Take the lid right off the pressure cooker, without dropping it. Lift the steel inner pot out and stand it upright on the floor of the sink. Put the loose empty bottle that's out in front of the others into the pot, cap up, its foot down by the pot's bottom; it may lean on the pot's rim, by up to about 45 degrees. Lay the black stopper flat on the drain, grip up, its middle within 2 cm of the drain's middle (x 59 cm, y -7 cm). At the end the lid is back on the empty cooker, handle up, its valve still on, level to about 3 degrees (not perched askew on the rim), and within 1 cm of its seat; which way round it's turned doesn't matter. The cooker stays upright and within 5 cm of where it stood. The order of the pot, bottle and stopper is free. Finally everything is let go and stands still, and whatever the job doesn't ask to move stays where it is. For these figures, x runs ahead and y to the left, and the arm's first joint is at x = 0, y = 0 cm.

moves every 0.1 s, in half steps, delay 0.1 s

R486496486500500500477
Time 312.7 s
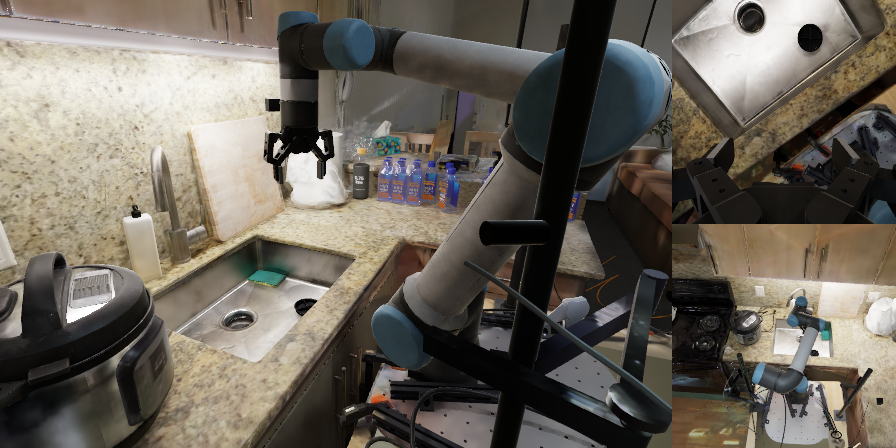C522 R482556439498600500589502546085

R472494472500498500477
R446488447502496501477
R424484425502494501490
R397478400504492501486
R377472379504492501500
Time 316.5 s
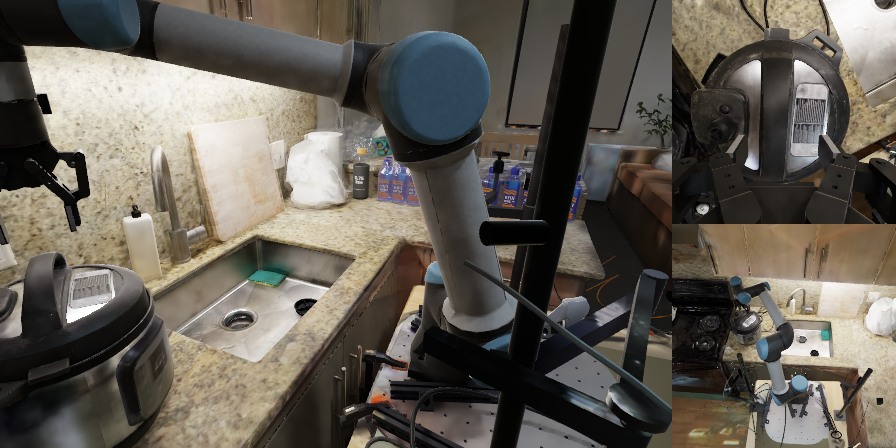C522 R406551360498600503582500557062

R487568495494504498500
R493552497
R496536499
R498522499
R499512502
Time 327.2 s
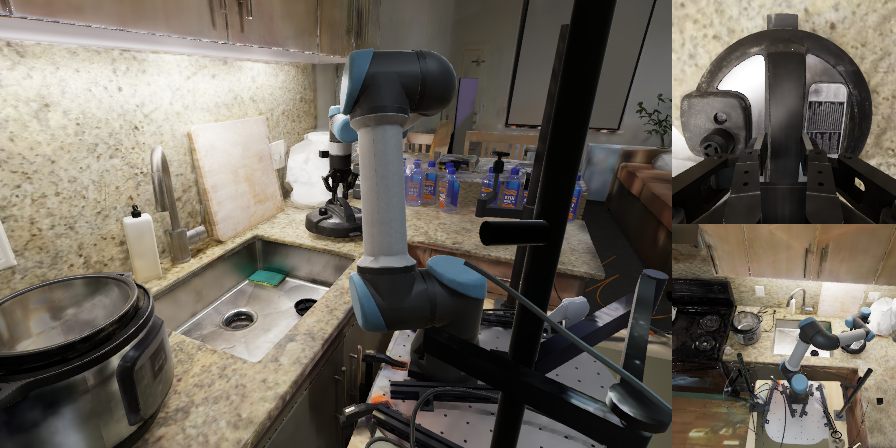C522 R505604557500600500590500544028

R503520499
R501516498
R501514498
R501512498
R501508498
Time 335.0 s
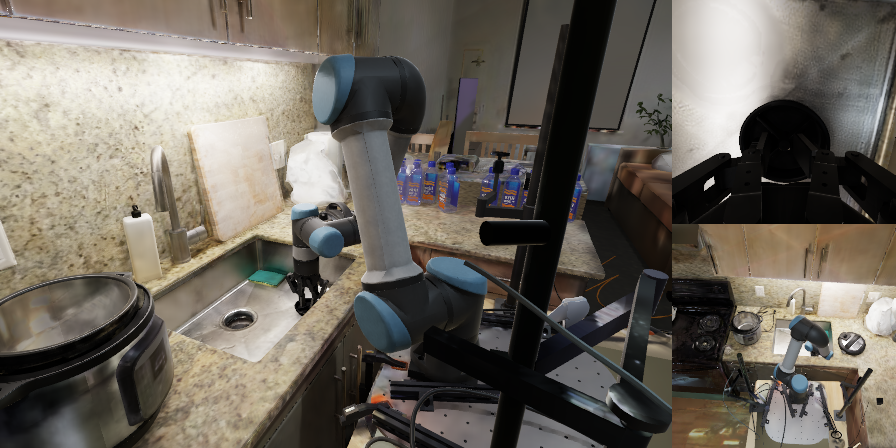C522 R480664487500600499593500464024

R502502501501500498485
hold
hold
hold
hold
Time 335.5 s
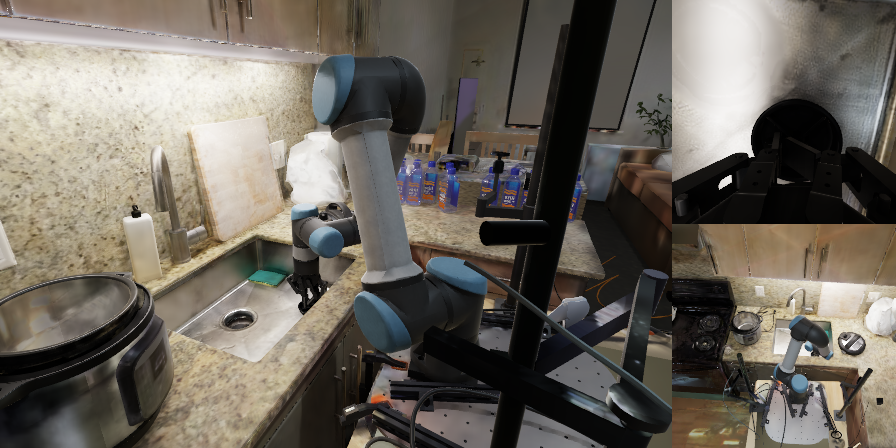C522 R480664487500600500593500464004

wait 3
R500474500
R500448500
R484420498499496502496
R467398496501490503496
R425408490501478503496
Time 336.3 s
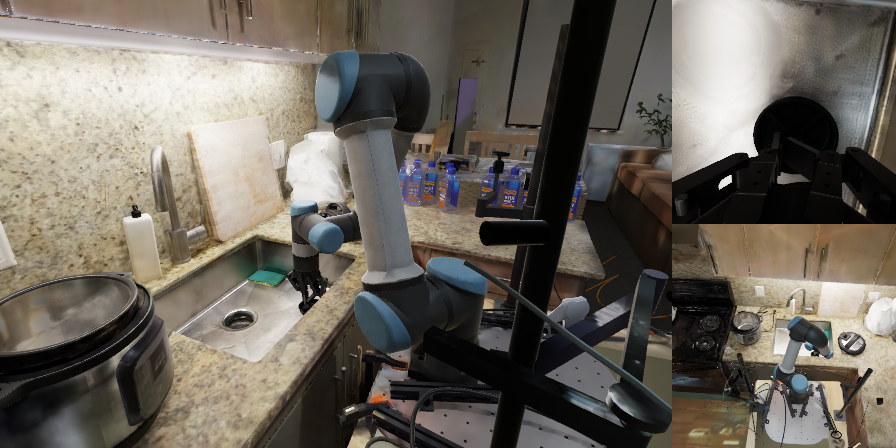C522 R480659487501600499593499464004

R388424484501466503496
R353448480502456501496
R333466476502450501496
R321480474500448500496
R316488471500446500496
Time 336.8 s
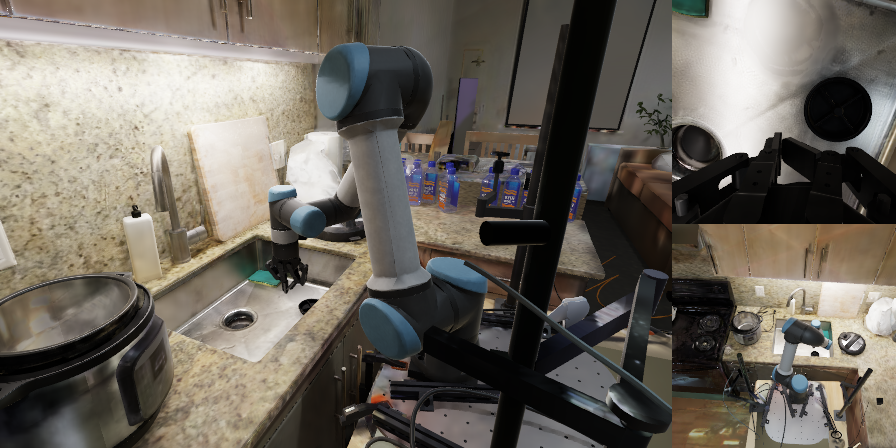C522 R463649485500600500598500481004

R318500472500446500496
R322510472500448500496
R355536476500456500496
R385558481500466500496
R424570486500476500496
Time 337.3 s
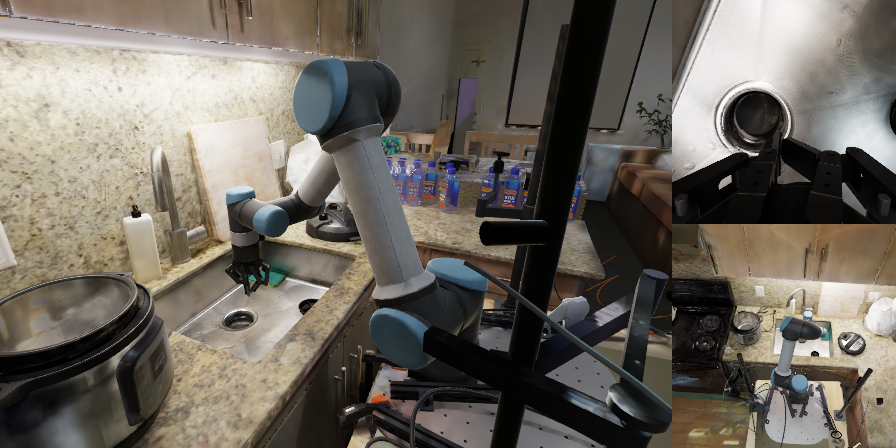C522 R437650481500600500600500507004

R454574493499486502496
R474568496499492502496
R487560499
R494542500
R496526499
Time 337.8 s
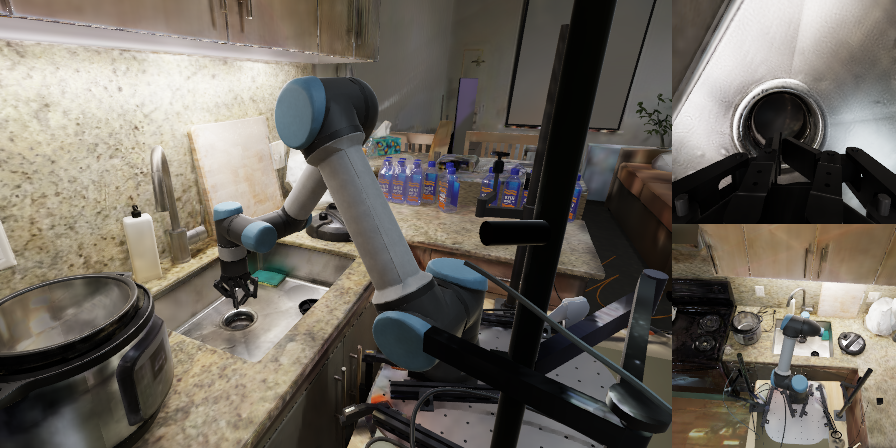C522 R430661480500600500599500515004

R498514499
R498508499
R499504497
hold
hold
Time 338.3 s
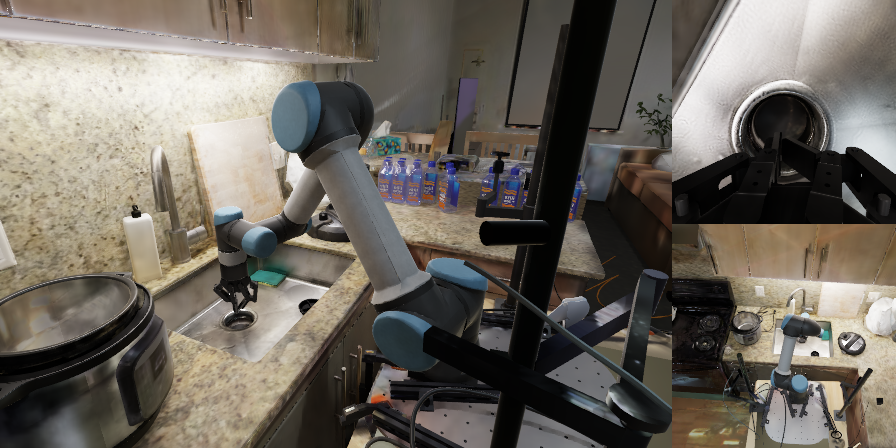C522 R429663480500600500599500515004

hold
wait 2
R502498501501500498514
R500496500501500498508
R499496502500500500508
R499496502500500500508
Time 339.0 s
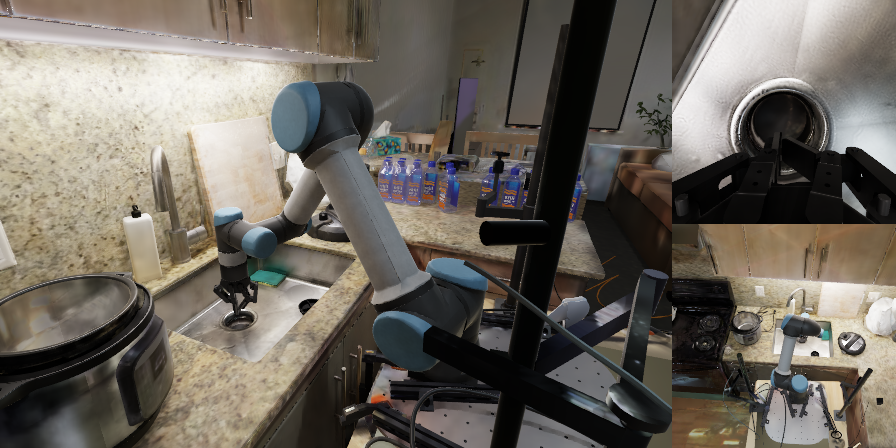C522 R430664480500600500599500516006

R499468504
R499442504
R499408502
R503384499
R513362484502496501527
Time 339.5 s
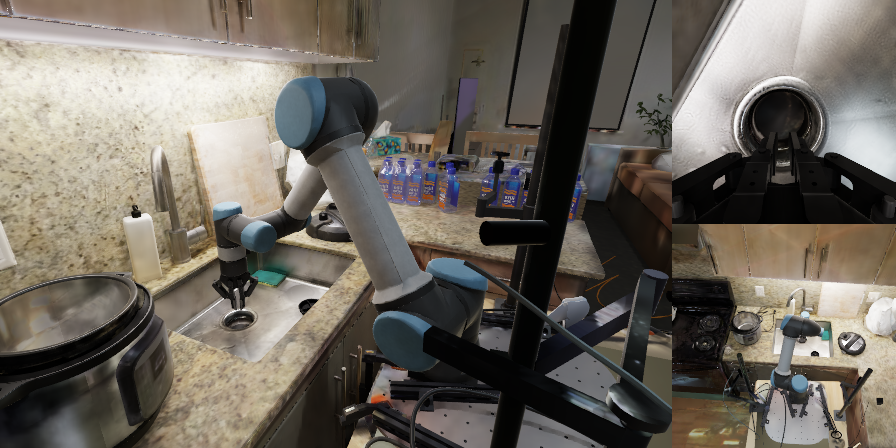C522 R430658479501600499599500516012

R524348471502492501527
R542332448502486501527
R557324430500480500527
R569316415500476500518
R575314407500474500500
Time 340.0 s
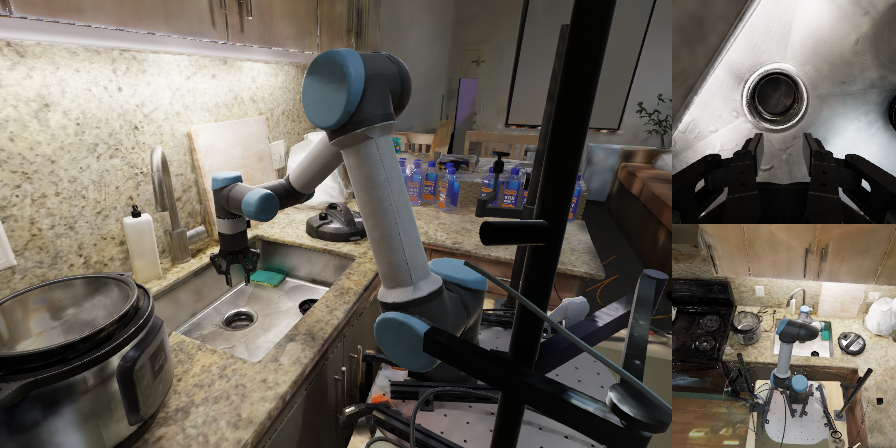C522 R434635474500600500598500521037

R576312399500474500500
R574314392500474500500
R562318380500476500500
R553322370500478500500
R533332354500482500500
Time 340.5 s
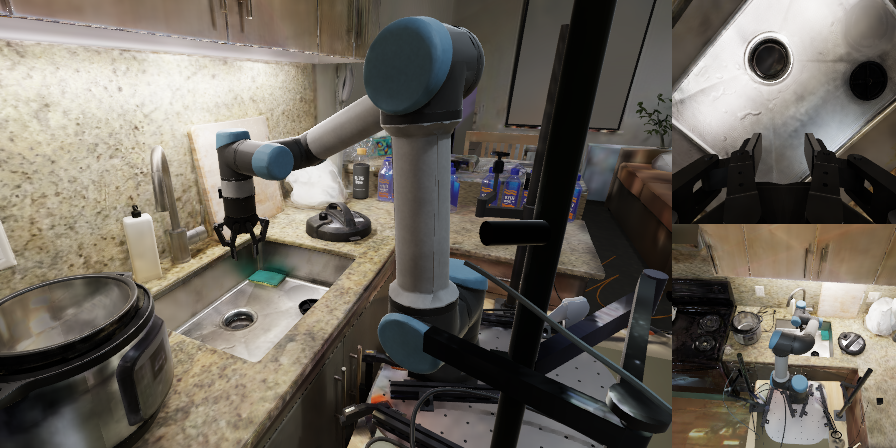C522 R444607459500600500594500533038

R516338343500486500500
R495350331499490502500
R479360322499494502500
R467370315
R459376312
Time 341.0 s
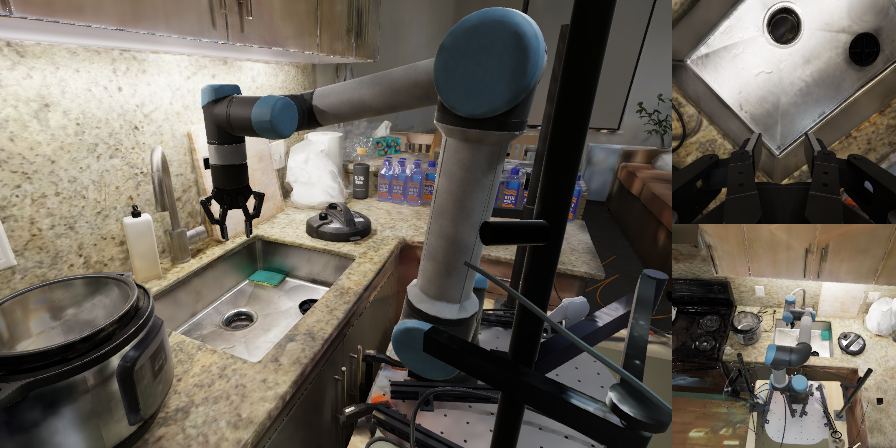C522 R446583435500600500592500540038

R449386306
R441394303
R432412300
R422426298
R411446298
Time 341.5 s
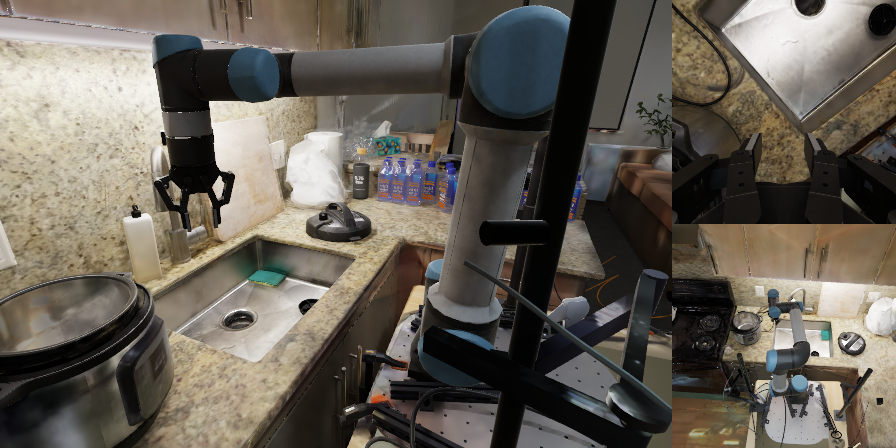C522 R438566406500600500591500541038

R401462296
R400476309
R402488320
R416496352
R430502381
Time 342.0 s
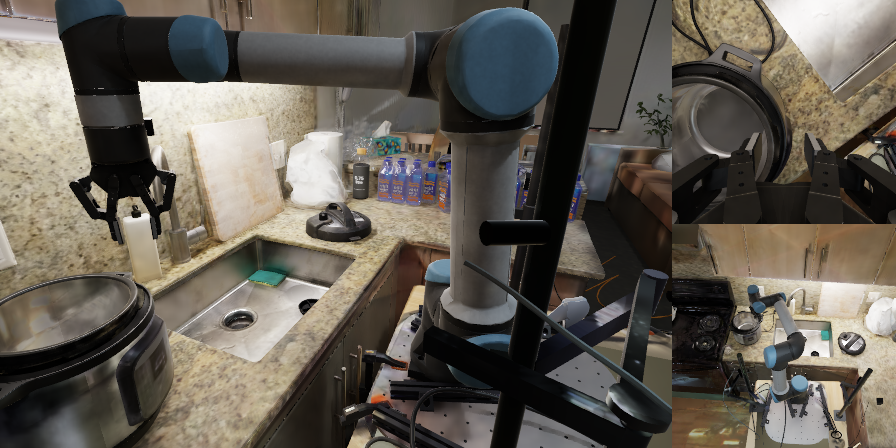C522 R425560380500600500591500541038

R452504419
R469504452
R482504474
R490504487
R494504493
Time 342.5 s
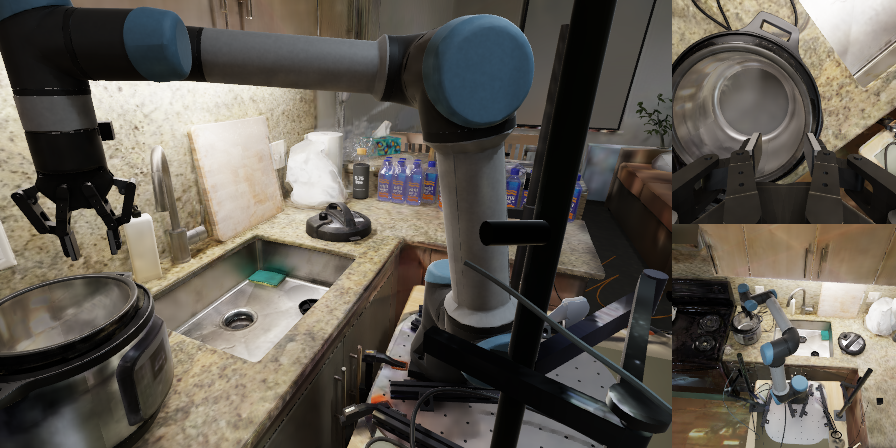C522 R417560366500600500591501541038

R495504496
R496504499
R496504499
hold
hold
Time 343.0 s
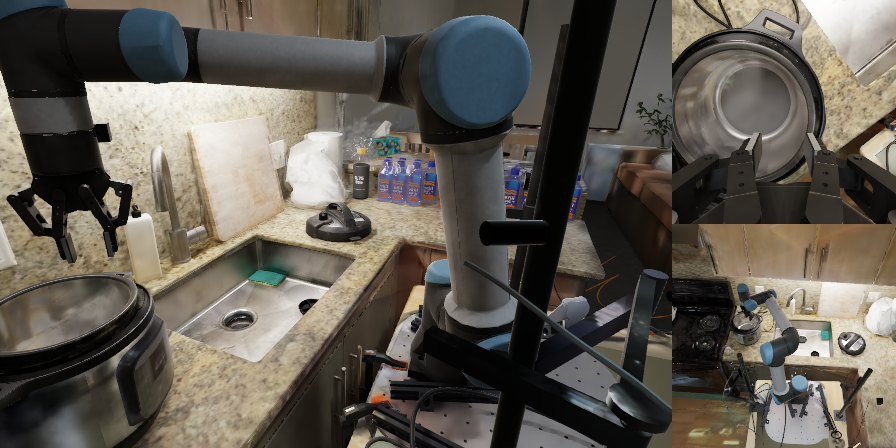C522 R417560365500600500591500540038

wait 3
R506510502506500490500
R509522504511500478500
R516544508520500459500
R522562511527500442500
R525570512531500432500
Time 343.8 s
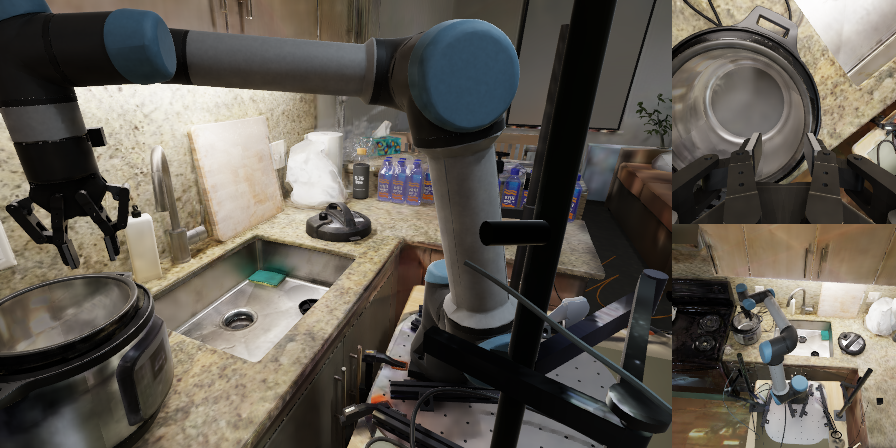C522 R417563365508600503591491540038

R527574513532500429500
R527570513528500440500
R527564513521498450500
R527558513516498465500
R527554513511498478500
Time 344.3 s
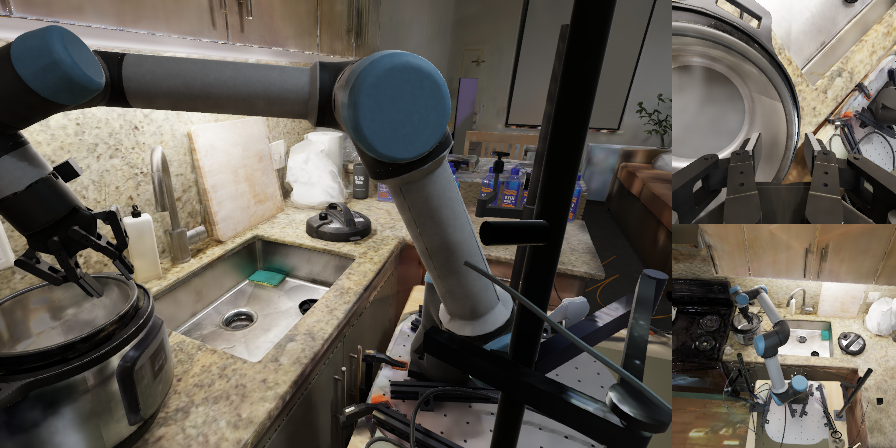C522 R421573367537591516584459537038

R527550513507500488500
R527550513503500493500
R522538511
R516524508
R510512506
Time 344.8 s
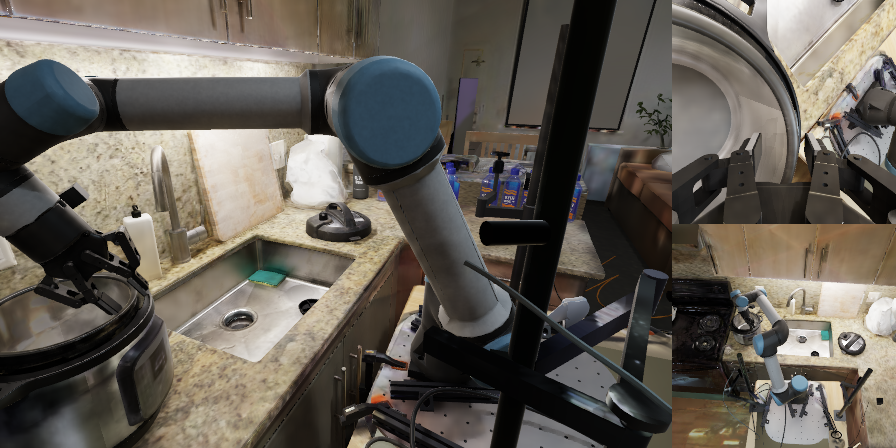C522 R424581368546587520579450535038

R507504505
R505498504
R501496503
R500494500
R498496499
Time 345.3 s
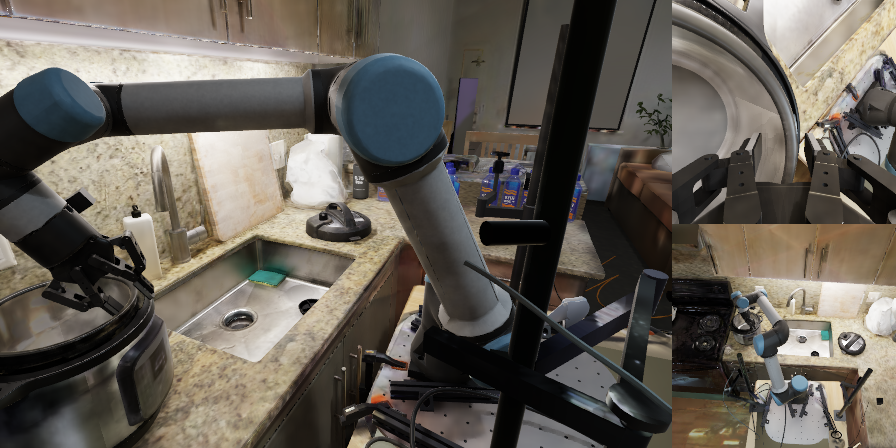C522 R426583369546586520579450535038

hold
hold
hold
hold
hold
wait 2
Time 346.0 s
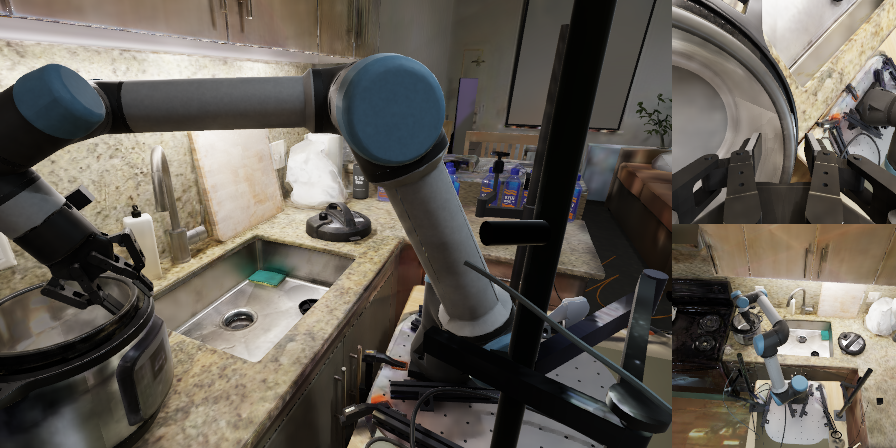C522 R425582369546587520579450535038

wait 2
R500504500500500500461
R500502500500500500461
R500502500500500500461
hold
R502502501500500500470
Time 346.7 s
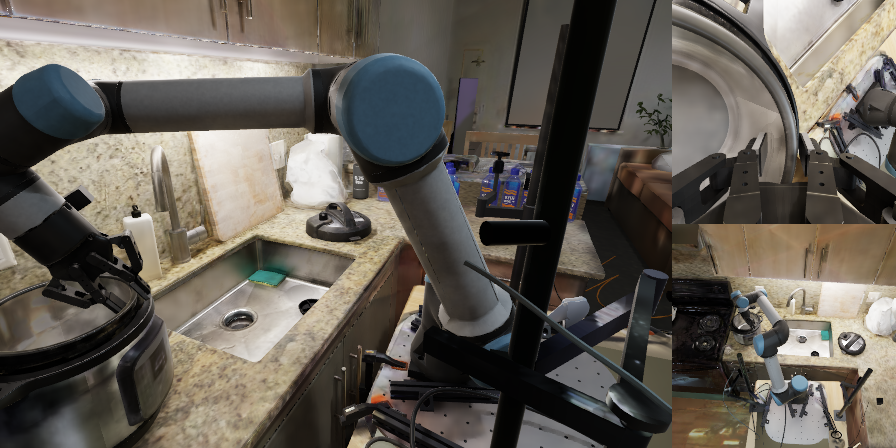C522 R425582369546587520579450535026

R504498501500500500478
R504498501500500500478
R504498501500500500478
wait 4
R500490500496500509490
R498480499492500521490
R496468499484500535490
R494456498480500546490
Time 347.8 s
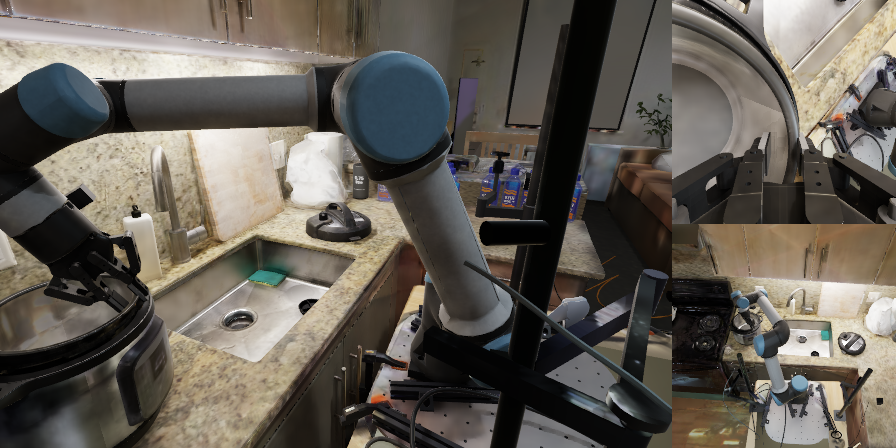C522 R425582369544588520580452536022

R492448499477500553479
R492442499476500557481
R492438499476500557483
R492434499476500557485
R496410500480500546487
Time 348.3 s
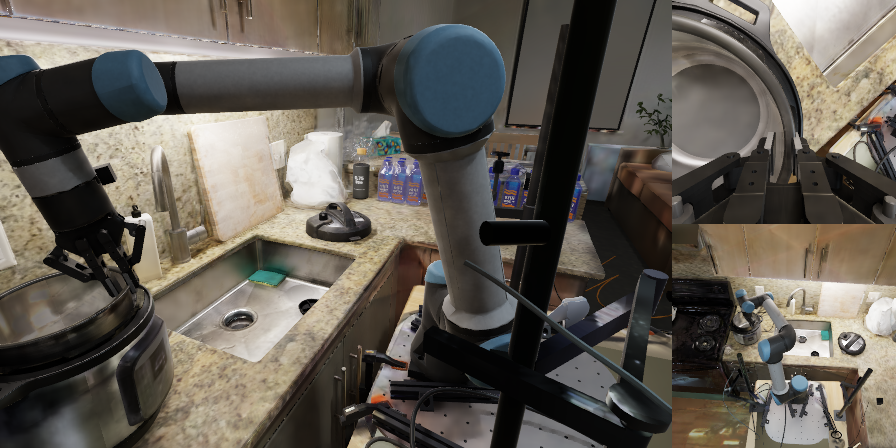C522 R423575368518598508590480540013

R497386501484500535488
R501360503489500522489
R503340503495500513489
R504332501497500507489
R506330502
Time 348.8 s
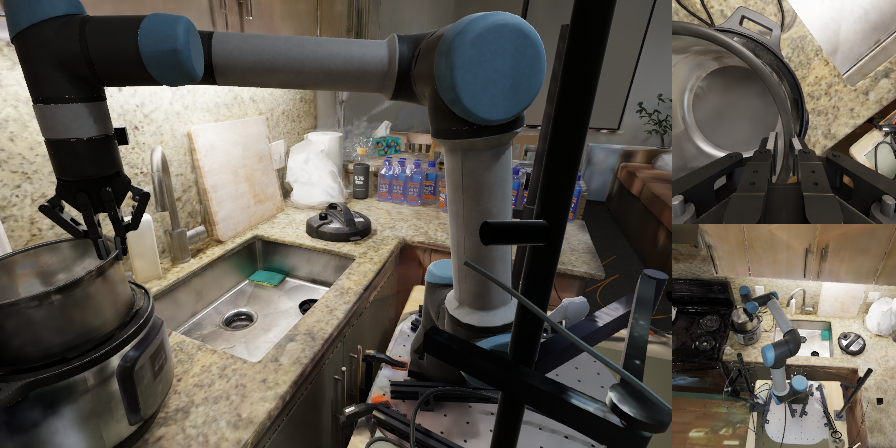C522 R423559368502600501591498540011

R506354502
R506380502
R503418503
R501448503
R501470503
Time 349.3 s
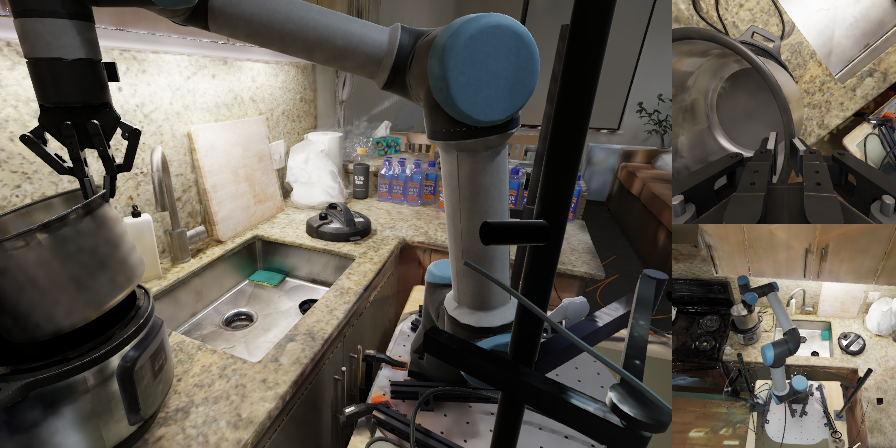C522 R423540368501600500591499540010

R501482503
R499488502
R499492502
R500496500
hold
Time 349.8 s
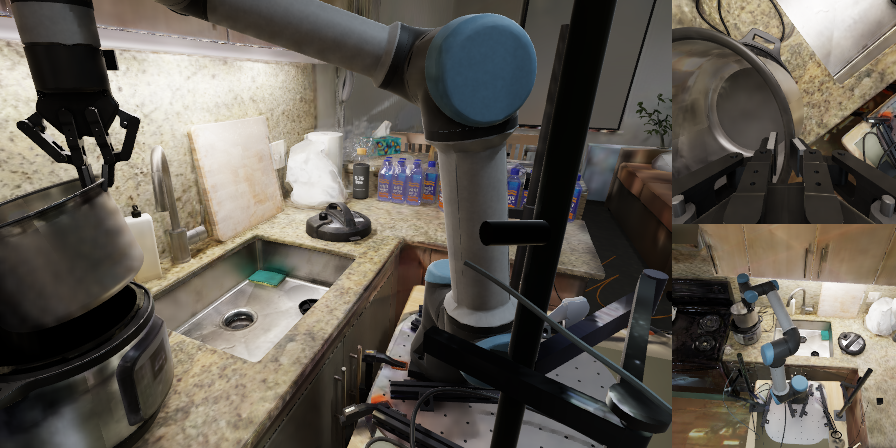C522 R423537368501600500591499540010

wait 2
R511500517
R520500536
R542498570
R558496600
R574494630
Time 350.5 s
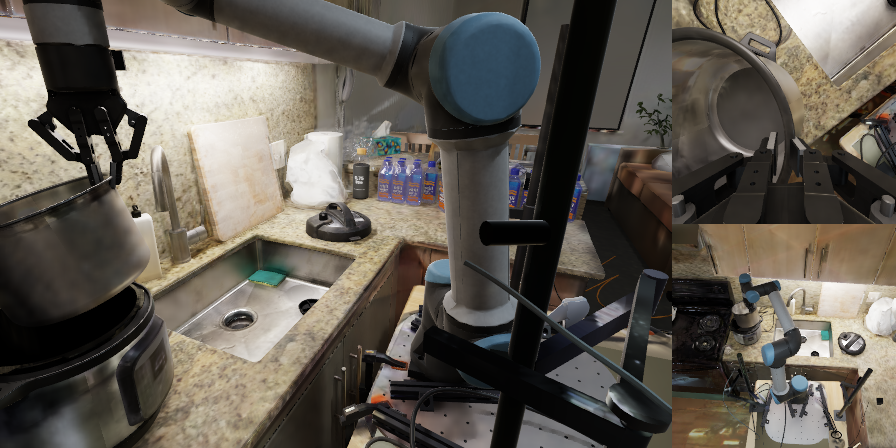C522 R425537372501600500591499541010

R588494650
R597494664
R601494670
R604494674
R605494676
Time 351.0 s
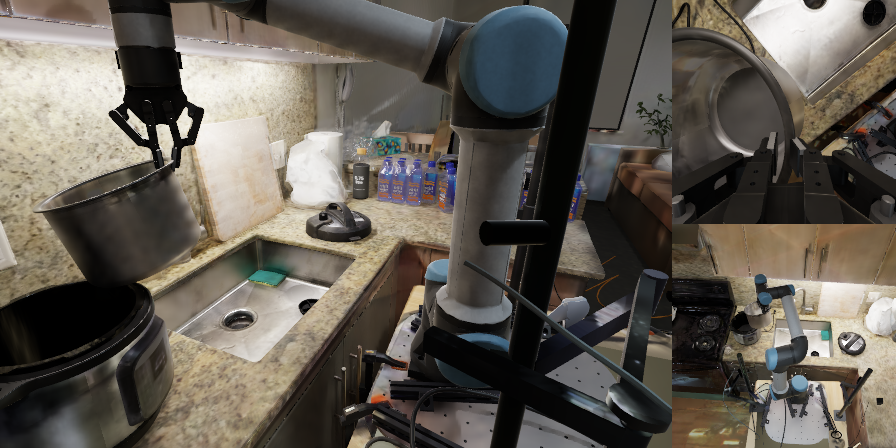C522 R437536394500600500591500541010

R605502676499500502490
R606510674
R602534668498500506490
R599556665496500509490
R587590647494500515490
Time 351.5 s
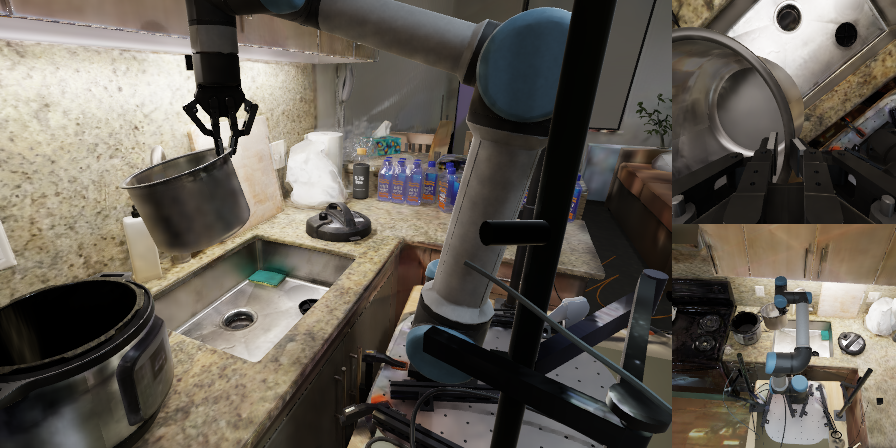C522 R451536419500600500591500541010

R577618633495500519490
R560648605493500523490
R545670582492500525490
R531686557492500527490
R522696538492500527490
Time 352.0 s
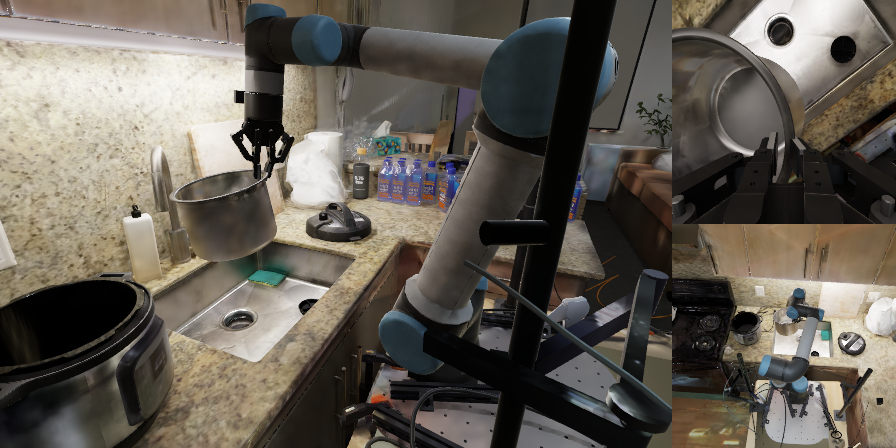C522 R463555440490599496591511540010

R516700525491500522490
R511700517492500521490
R509698510494500515490
R507694505496500511490
R506692502497500507490
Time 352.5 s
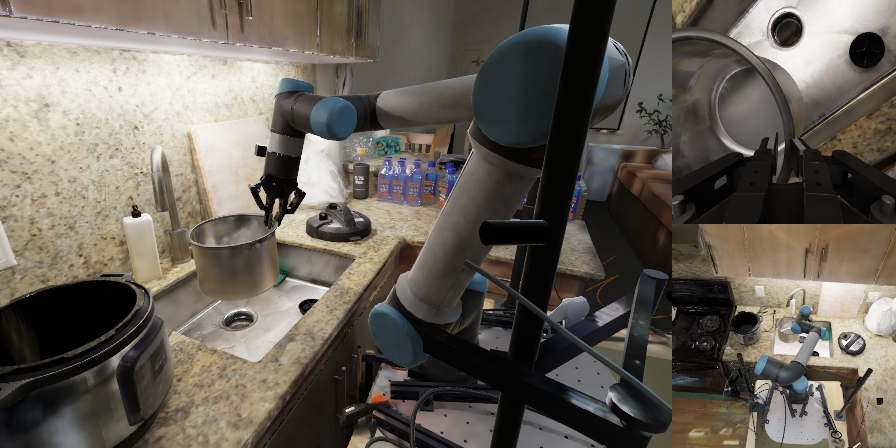C522 R465585445478597492589523540010

R504692500
R503692497
R504692495
R504676495
R504660495
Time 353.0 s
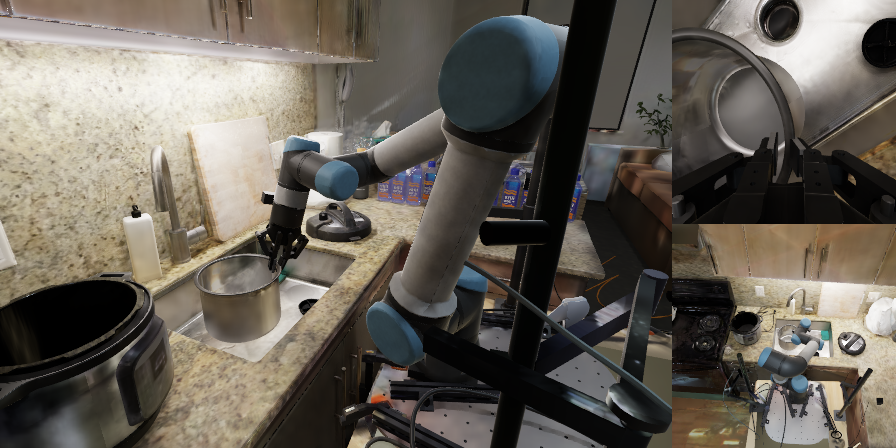C522 R465613446476597491588526539010

R504630495
R504604495
R504582495
R502570494
R502550494
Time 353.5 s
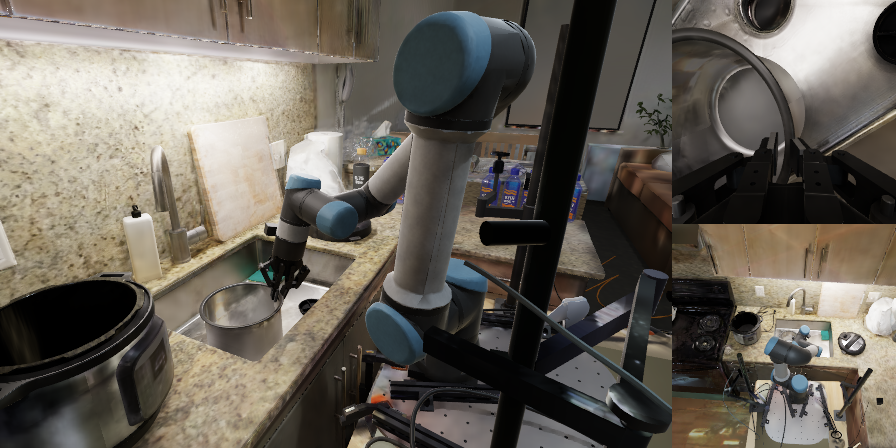C522 R465632446475597491588526539010

R502534494
R502520494
R501512496
R501506496
hold
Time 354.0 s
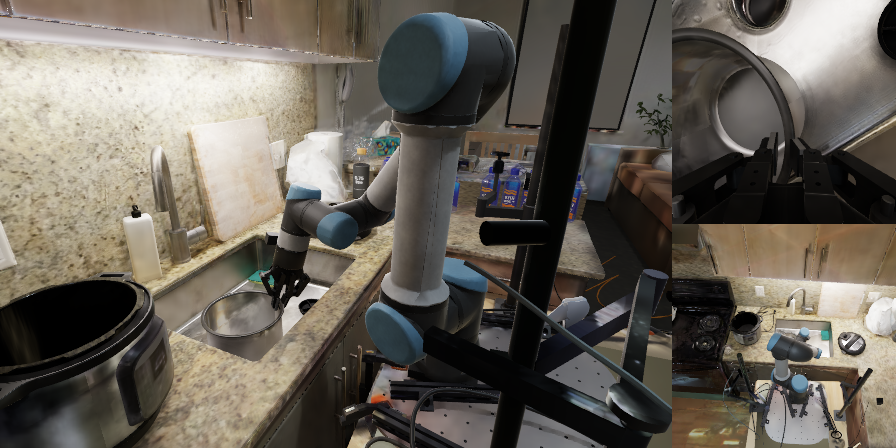C522 R465637445476597491588526539010

hold
hold
hold
hold
hold
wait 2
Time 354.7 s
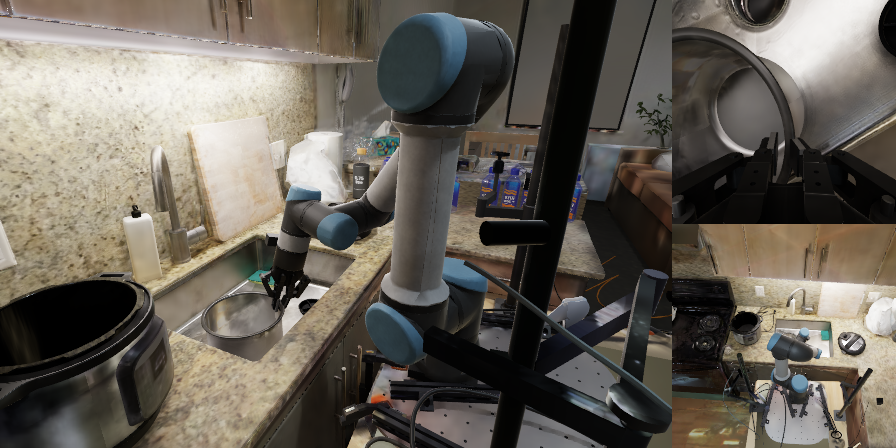C522 R465637445476597491588526539010

hold
hold
R499498502502500501535
R499498502502500501535
R499498502502500501535
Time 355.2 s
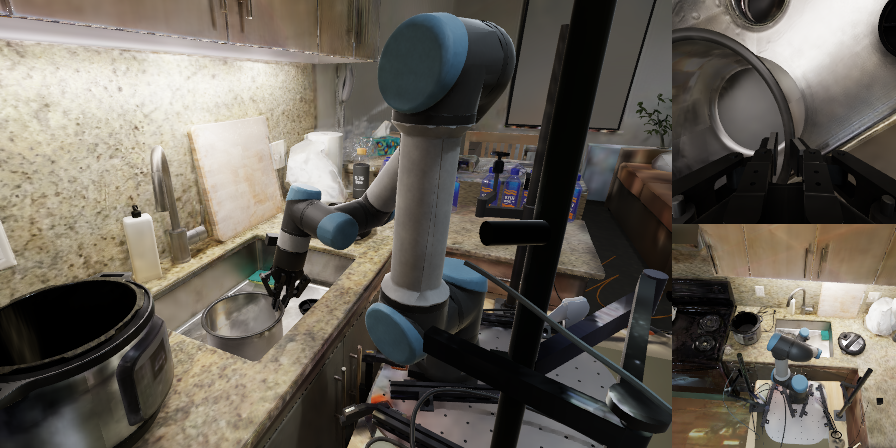C522 R465637445476597491588526539010

R499500502500500500535
R509476504500500500530
R519454507500500500515
R531428520500508496488
R541408533500514494488
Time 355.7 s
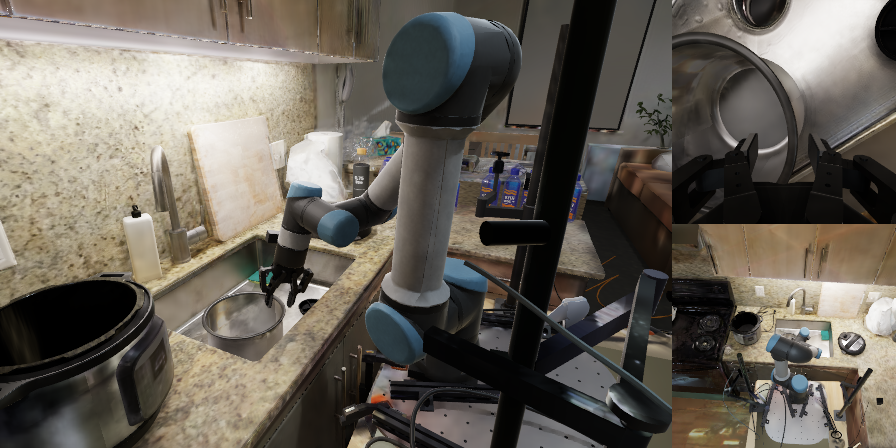C522 R466634446475597491588526539045

R549420568499538487488
R552438598498558478490
R556464627498580471494
R559482647499596465500
R561518663497602463500
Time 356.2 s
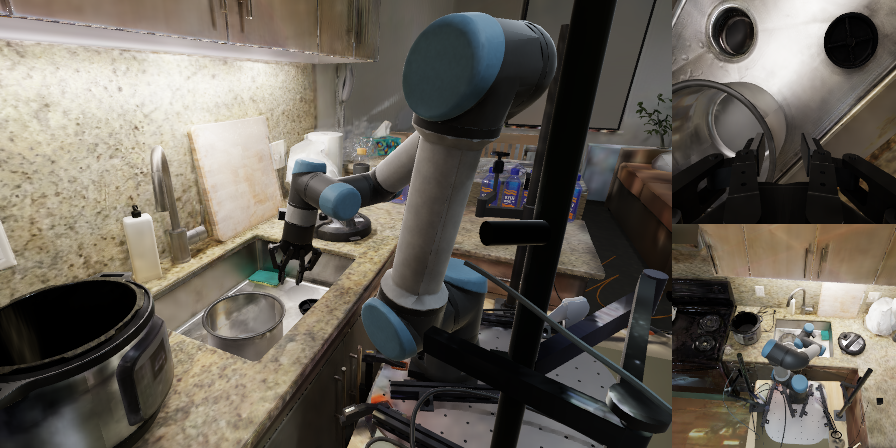C522 R472624457482598496596519519033

R563548670497602463500
R557588651498582471500
R549618628498560478500
R538620594499538487500
R528614567498520493500
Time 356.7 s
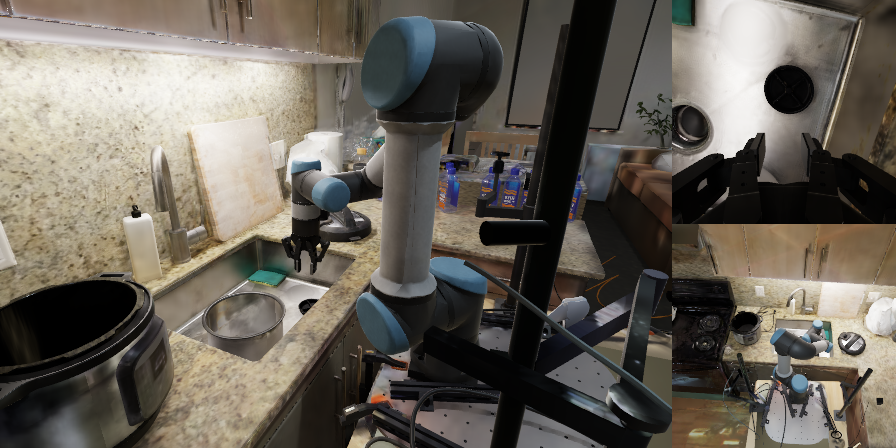C522 R480631480497600500596503474033

R519582540500510496500
R514556520
R510534508
R508520501
R507514498
